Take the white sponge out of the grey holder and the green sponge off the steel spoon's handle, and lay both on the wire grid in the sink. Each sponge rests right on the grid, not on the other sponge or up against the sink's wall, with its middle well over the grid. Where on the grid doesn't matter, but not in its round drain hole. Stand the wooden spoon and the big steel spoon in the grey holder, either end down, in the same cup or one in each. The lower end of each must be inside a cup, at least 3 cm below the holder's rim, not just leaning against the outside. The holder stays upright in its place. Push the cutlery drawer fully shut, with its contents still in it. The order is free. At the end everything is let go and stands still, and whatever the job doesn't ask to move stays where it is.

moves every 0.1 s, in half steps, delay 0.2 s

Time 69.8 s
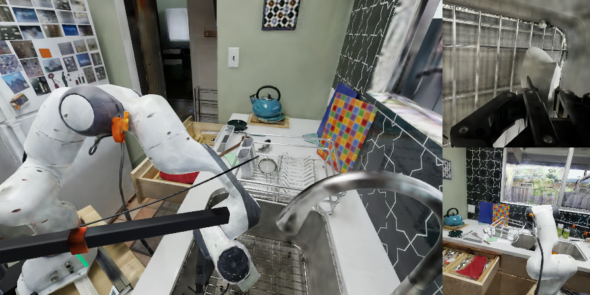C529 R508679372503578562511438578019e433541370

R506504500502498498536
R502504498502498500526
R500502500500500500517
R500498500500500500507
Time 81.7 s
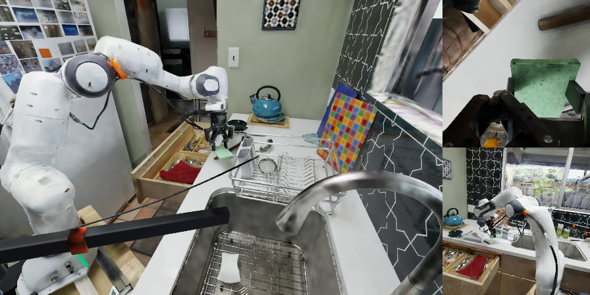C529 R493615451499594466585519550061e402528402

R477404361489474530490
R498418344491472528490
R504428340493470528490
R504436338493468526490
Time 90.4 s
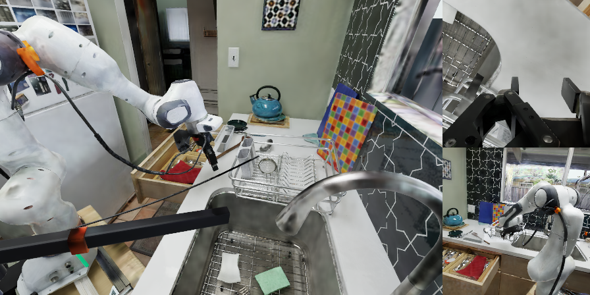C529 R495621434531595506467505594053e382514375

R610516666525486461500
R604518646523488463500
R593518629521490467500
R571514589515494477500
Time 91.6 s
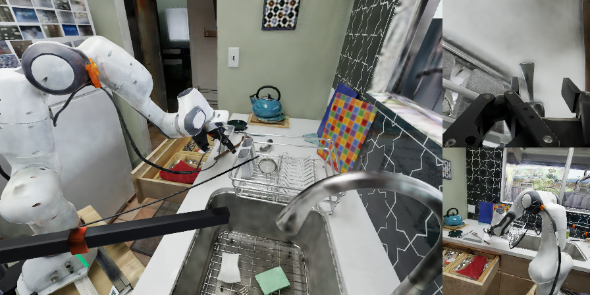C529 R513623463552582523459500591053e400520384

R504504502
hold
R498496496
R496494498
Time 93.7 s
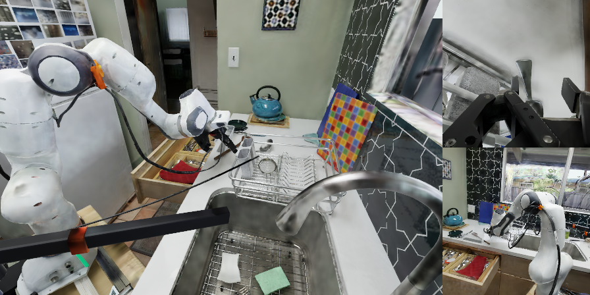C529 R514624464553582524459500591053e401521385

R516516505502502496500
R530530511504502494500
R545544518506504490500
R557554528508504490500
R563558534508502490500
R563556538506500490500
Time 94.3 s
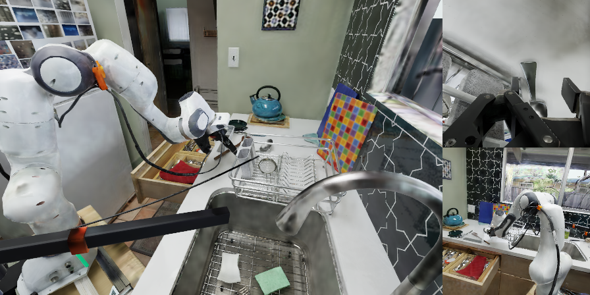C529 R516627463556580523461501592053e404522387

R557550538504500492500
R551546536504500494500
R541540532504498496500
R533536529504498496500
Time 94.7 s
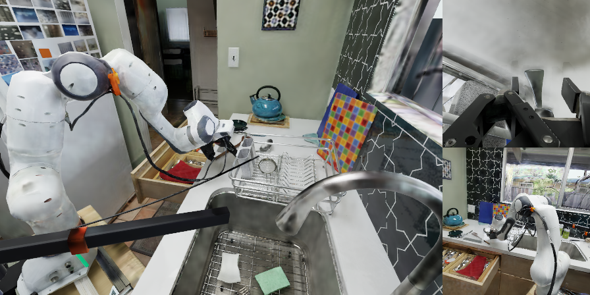C529 R522635465558578523462501593053e409527393

R527526523504498496500
R523518519504498496500
R519512519
R517508517
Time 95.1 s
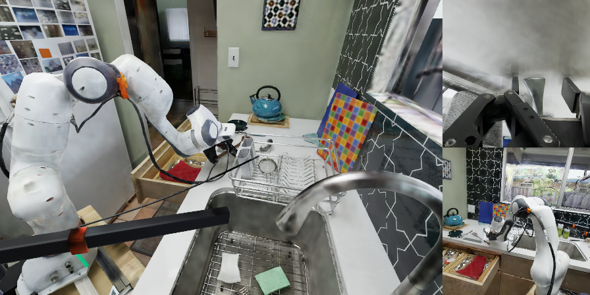C529 R524638466558578523462500593053e411529395

R517508517502496496460
R517508517502496496460
R515508515502498498460
R510512510500500498461
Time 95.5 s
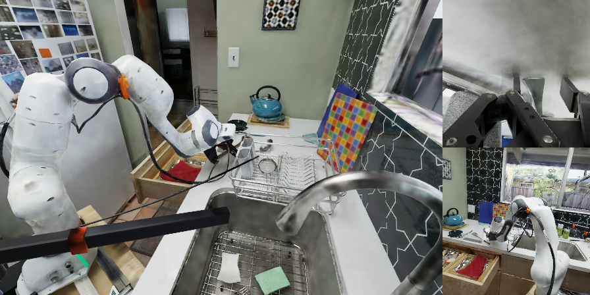C529 R525637467559577524461500592034e412530396

R504512506500500500471
R500512502500500500476
R496512500500500502476
R496512498498500502476
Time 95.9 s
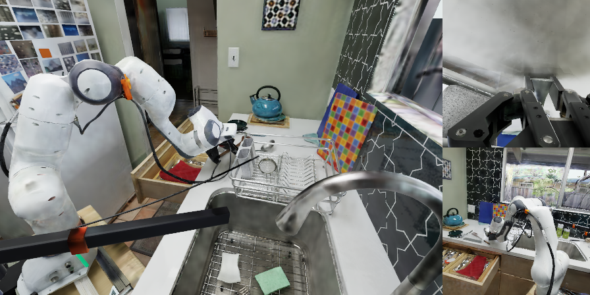C529 R526637468560576525461500592025e412531397

R496512498
R496512498
R494512496
R494512496
R494512496
R494512496
R494512496
R494512496
R494512496
R494512496
R494512496
R470496499486492495490
R446480500473482487490
R428442499455472484490
R416406495441466484490
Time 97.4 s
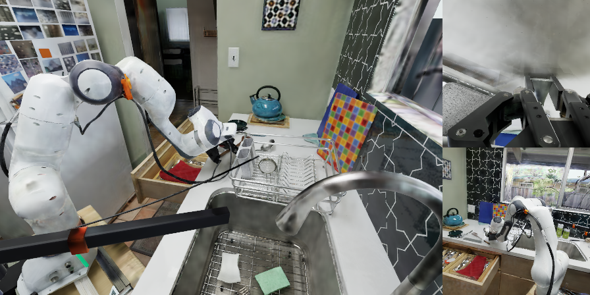C529 R524637470562575523456509589025e409530398

R413370485429464487490
R415342477423460487490
R417332467420464491490
R418338461418466493490
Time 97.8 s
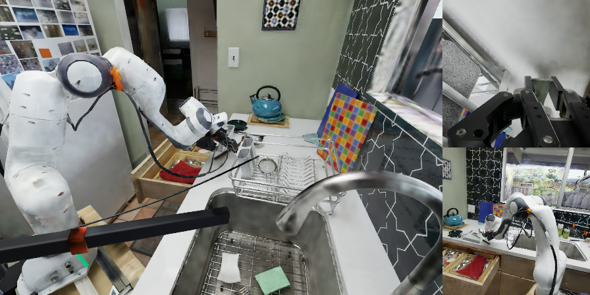C529 R516623472566575508443542571025e400524396

R422350459416472499490
R430360461414476501490
R441364464412482501490
R447366470412484503490
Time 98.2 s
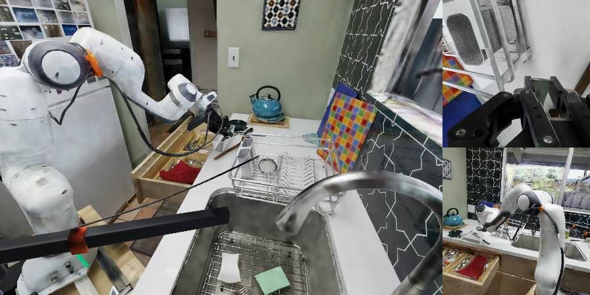C529 R508605469569571488438566542025e392519392

R453366472410484501490
R459362474410484501490
R463364475410484499490
R465366477408486501490
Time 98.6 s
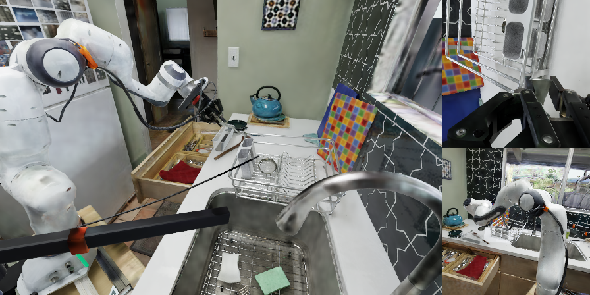C529 R500585465572557462438578499025e388519394

R467370473408486499490
R467374469410486501490
R472388451412478501490
R477402433414472501490
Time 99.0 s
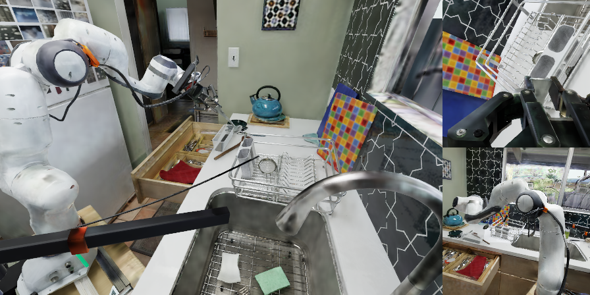C529 R496569464578534447442570459025e386520396

R484426401418462503490
R483446369422454505490
R484464346428446507490
R486478330432442511490
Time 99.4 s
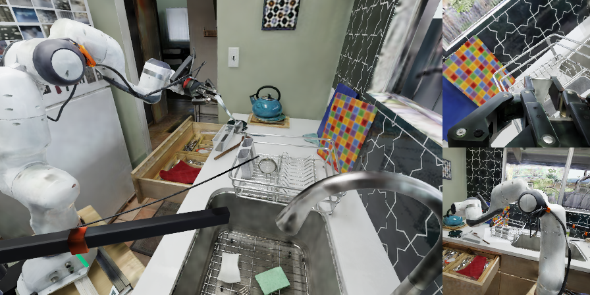C529 R498560459586513451452550428025e383517390

R480488337440446512490
R472494351448454512490
R464494393466468509490
R461492431480482505490
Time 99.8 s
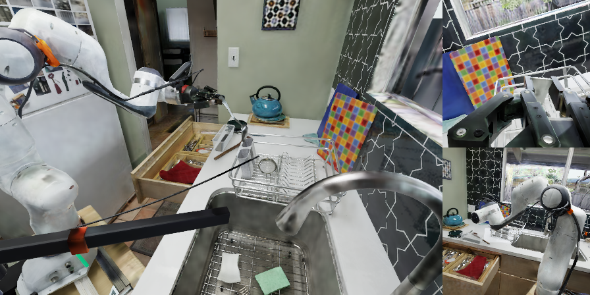C529 R502558441596503473473523407025e375512369

R465490461490492502490
R471488477492496500490
R479488481494498500490
R481486483
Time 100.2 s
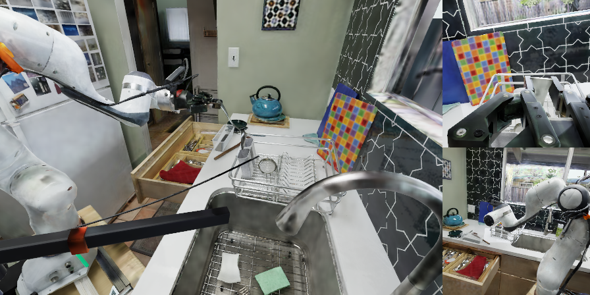C529 R499559434598504480479517404025e370512357

R483484483
R487486482
R491492486
R498498490
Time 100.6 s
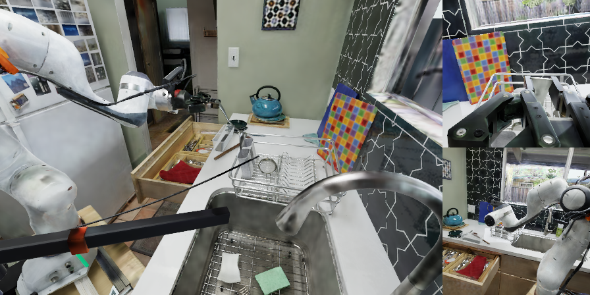C529 R497558433598503480480514403025e368513355

hold
R504504502
R504504506
R504502506
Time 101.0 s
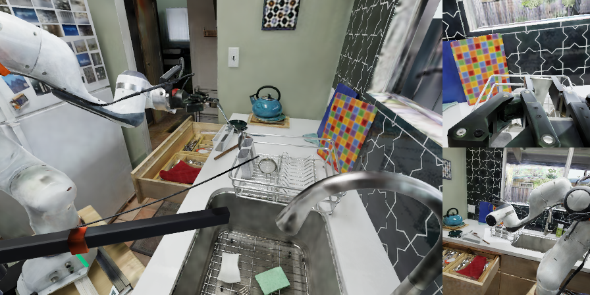C529 R496557431598503480480514403025e367513353

R504502506
R504502504
R504502504
R504502504
R504500504
R504498504
R504496502
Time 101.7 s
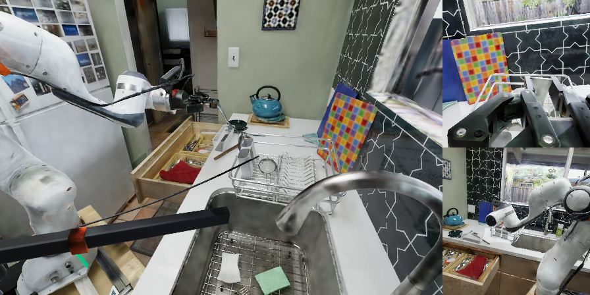C529 R496558432598503480480514403025e367513353

R504496502
hold
hold
hold
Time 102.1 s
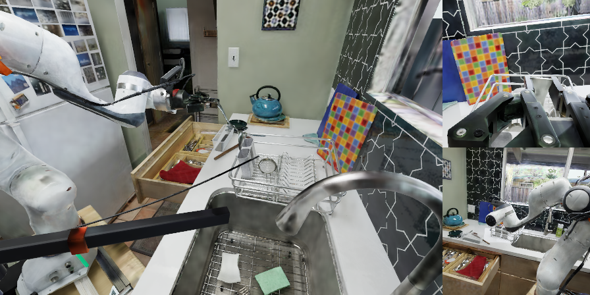C529 R497557432598503480480514403025e367513354

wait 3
R504520504504500502490
R508538508508500506490
R512558510506500506490
R516570507
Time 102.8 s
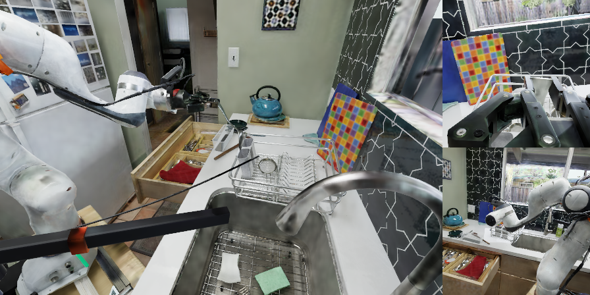C529 R497559433598504481480515403025e368513355

R518576503
R520578501
R518574501
R518570501
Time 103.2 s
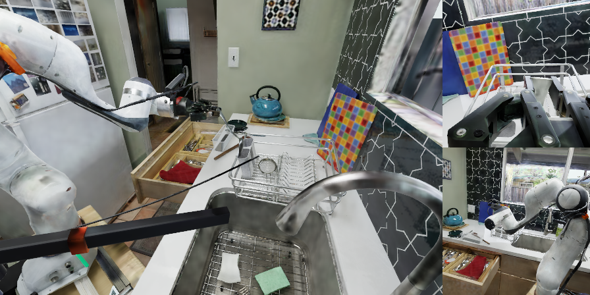C529 R499569434598506480479517404025e371512360

R514562499
R512554500
R510548500
R508544498
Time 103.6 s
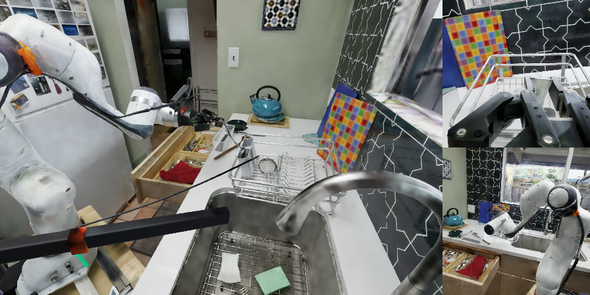C529 R502579435598507480479517404025e375512367

R506528498
R504514496
R502502496
R500496496
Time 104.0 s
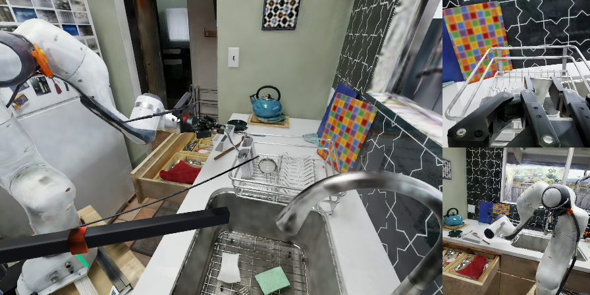C529 R503585435598508480479517404025e377512370

R500494496
R500494496
R498496496
R496496498
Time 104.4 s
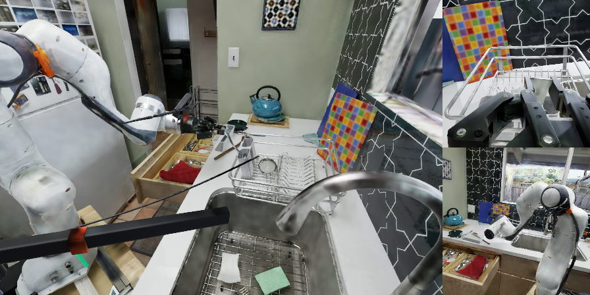C529 R503585434598507480480517404025e378512371

R494496500
R494498500
R494498500
R496500498
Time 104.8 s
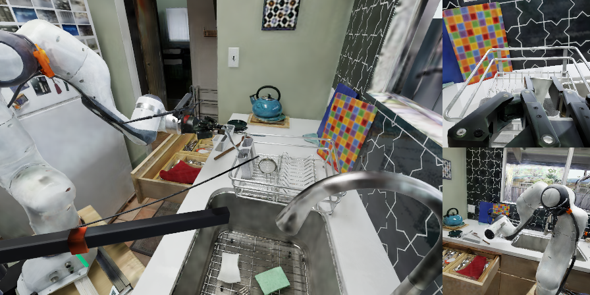C529 R503585435598506480480517404025e378512370

R496500496
R498502496
R498502496
R498500496
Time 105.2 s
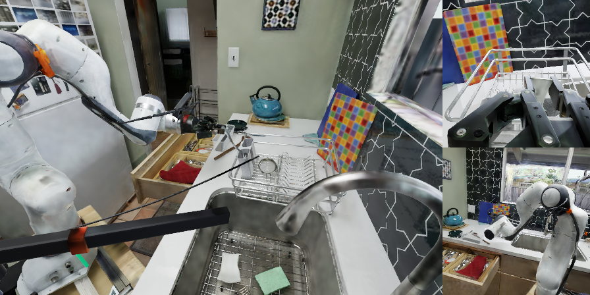C529 R503585435598506480480517404025e378512370

hold
hold
hold
hold
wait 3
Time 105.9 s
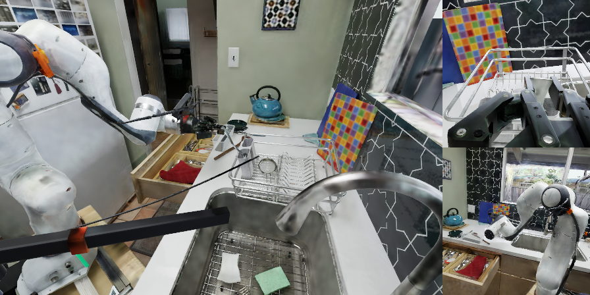C529 R503585434598506480480517404025e378512370

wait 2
R500502502500500500518
R500502502500500500518
R500502502500500500518
R500500502500500500510
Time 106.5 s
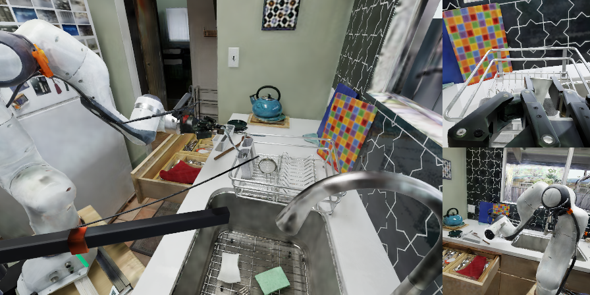C529 R503585434598506480480517404037e377512370

R472494507
R446486512
R419480519502502500500
R401478524504506504500
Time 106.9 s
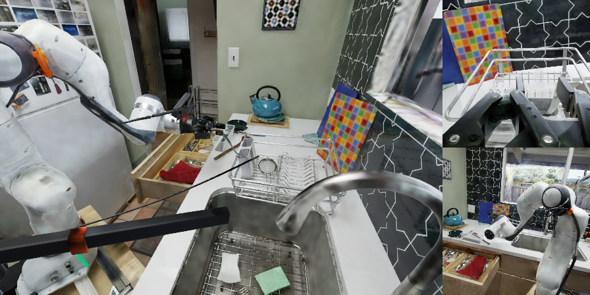C529 R501584435598505481480517403043e377512369

R436498544519522513489
R478518565535536521489
R531540585545548526492
R570558607553554528500
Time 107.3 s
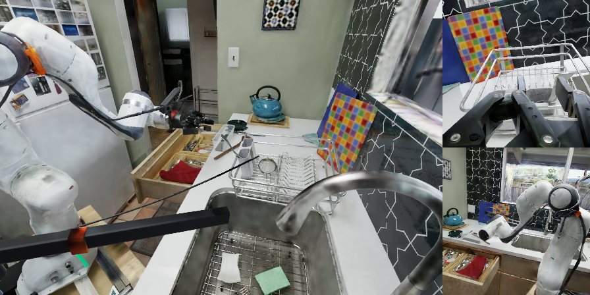C529 R489582441595514473470528409031e376513372

R593574621557558528500
R601584628559560530500
R603586626559560530500
R601584624561560530500
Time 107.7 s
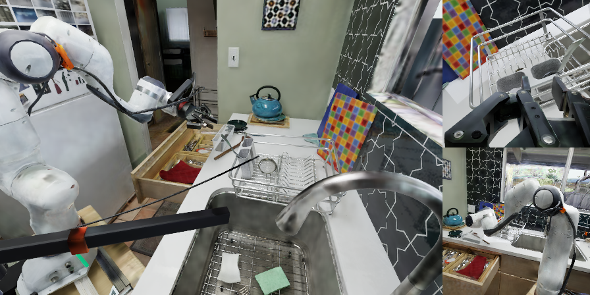C529 R496588452584535458446543428031e383516386

R593578619563558530500
R582572613565556530500
R574568607567554529500
R566564602569554529500
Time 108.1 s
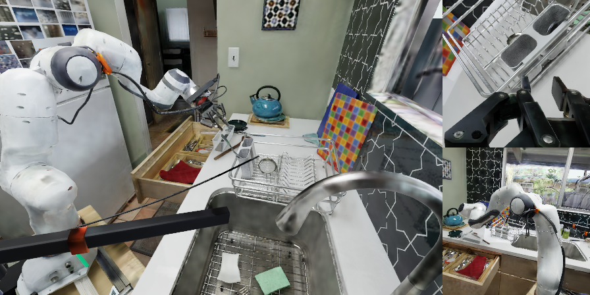C529 R508599468560564453420551468031e397528405

R562564600569552529500
R558564598569552529500
R558564598571550529500
R558562598571550529500
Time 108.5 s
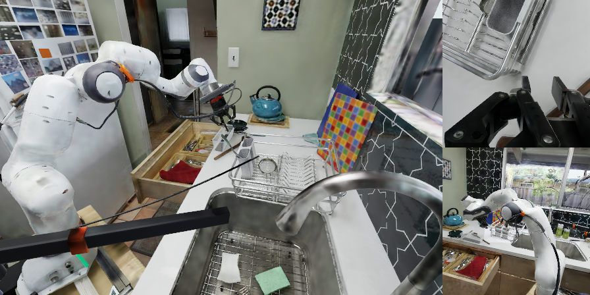C529 R514606479539586466410543507031e408539412

R560560596571550529500
R560558594573550529500
R560558592573548529500
R562554592575548529500
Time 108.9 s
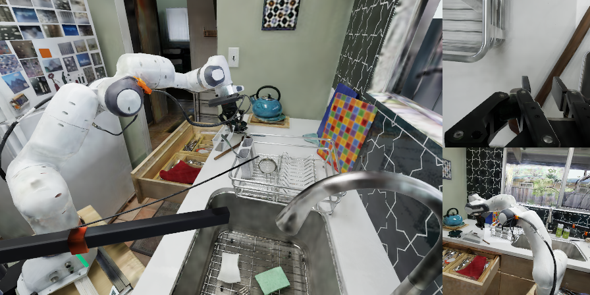C529 R519613489522597487411525538031e418548414

R559546582567542523500
R557538572559538520500
R544522552541526512500
R531510537528516507500
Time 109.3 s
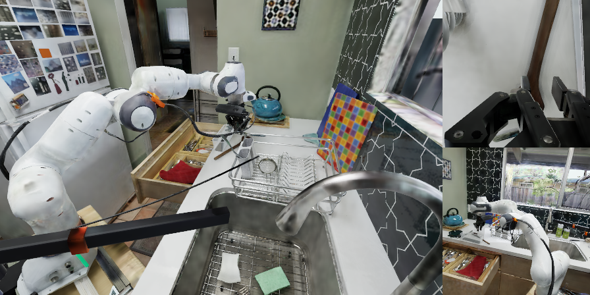C529 R524620499509599514420499560031e426557412

R523500527518508503500
R521496521514506501500
R521498515512504502500
R522502511512504502500
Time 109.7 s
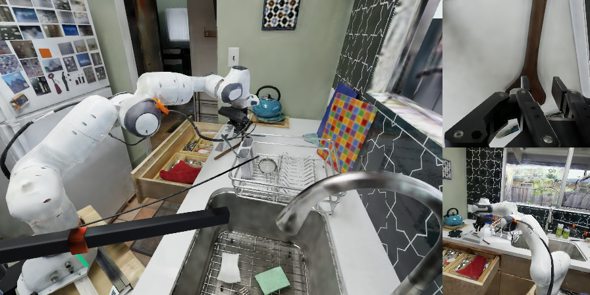C529 R525622502507598520423493564031e428560412

R520504507510504502500
R516504503506502500500
R510502504
R502498506
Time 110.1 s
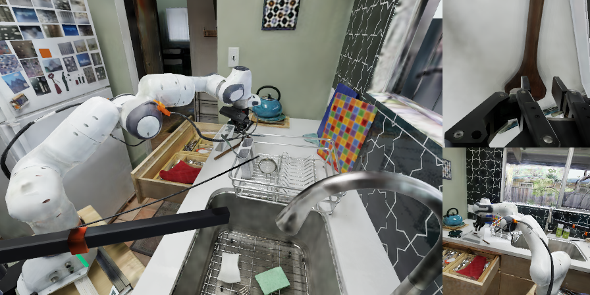C529 R528622503507597524425489565031e430562412

R498496504
R496498502
R496498498
R496500498
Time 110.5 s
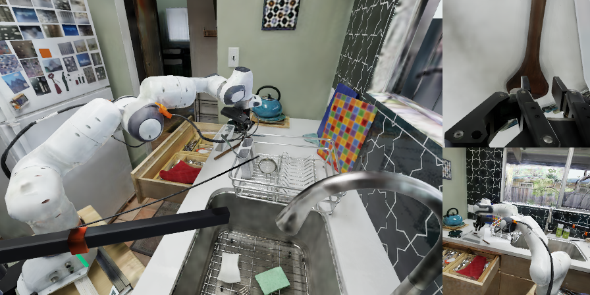C529 R529622504507596525425489565031e430563412

R496500498
R496500498
R498500496
R498500496
R500500494
R500500494
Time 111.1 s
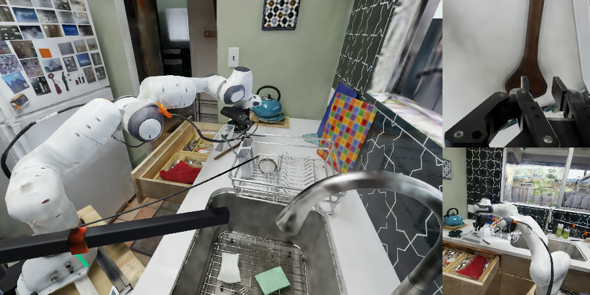C529 R528622505507597525425489565033e430563412

R498524492494500500508
R498548488490500500508
R495566486486500501506
R495576486486502501500
R498572488488502500500
R498564488490502500500
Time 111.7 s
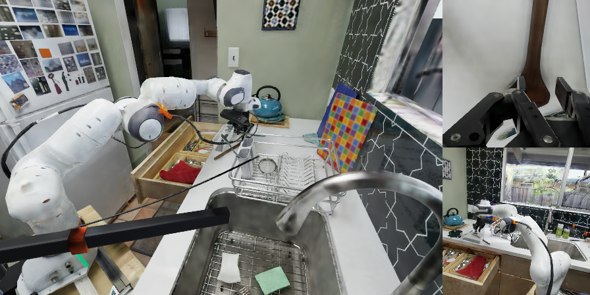C529 R527628503506598521425490565040e430564413

R502548490492502500500
R504536492494502500500
R506522494
R506512496
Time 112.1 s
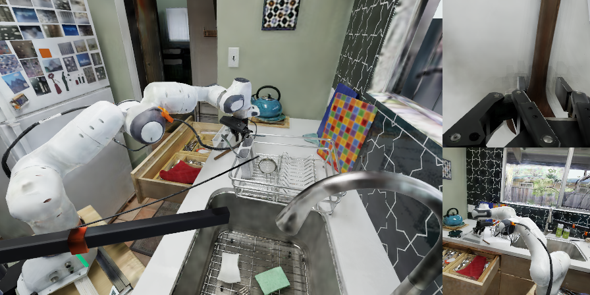C529 R526637502503598518425491565040e431567414

R508506498
R508504498
R508504498498502496461
R508504498498502496461
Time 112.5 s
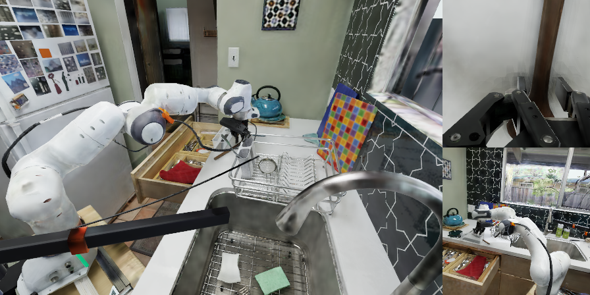C529 R526638502503598517425491565038e431567414

R506504500498502496464
R504504500498502498475
R502504502500502498480
R502504502500502500480
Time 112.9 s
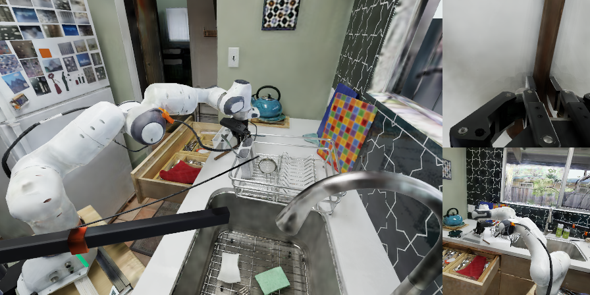C529 R526638502504599516424493565020e431567414

R502504502500502500480
R502504500
R502504500
R502504500
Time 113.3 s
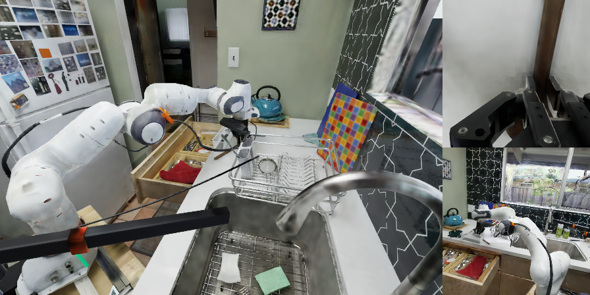C529 R526638502505599516425493566020e431567414

hold
hold
hold
hold
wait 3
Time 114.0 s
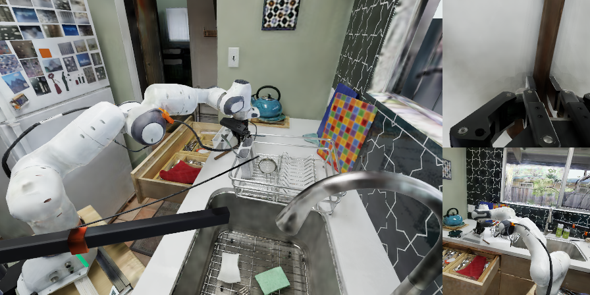C529 R527638502505598517425493566020e431568414

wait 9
R514480487498500490490
R531456475495502478490
R539408475489504462490
R531362479484508453490
R511322484484512449490
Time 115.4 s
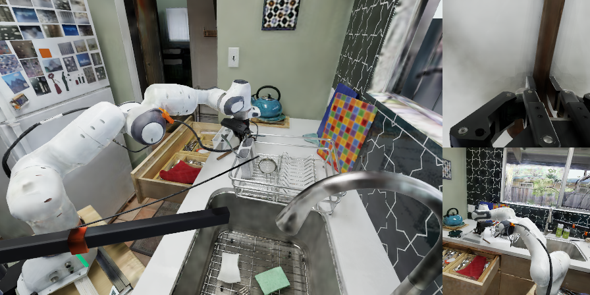C529 R533636500515598514425502566020e429566415

R493304482486514446490
R475306471494518446490
R462316459502520446490
R446334446510522450490
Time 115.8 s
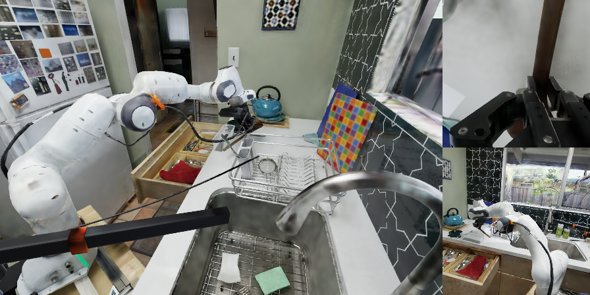C529 R538612502545589505434530569020e421555416

R430348437516522451490
R417360431520522455490
R407366429524520457490
R405372430526520457490
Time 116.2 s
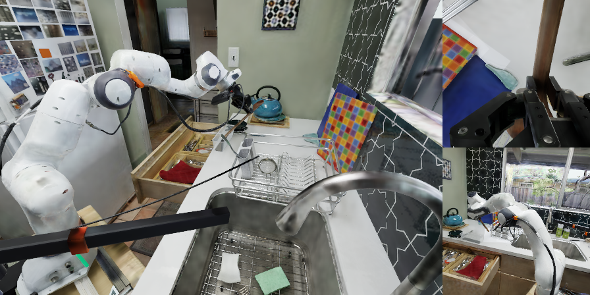C529 R535583500575566501459546579020e405537412

R405374432526518457490
R409384431526516457490
R415390431526516459490
R427412419524518457490
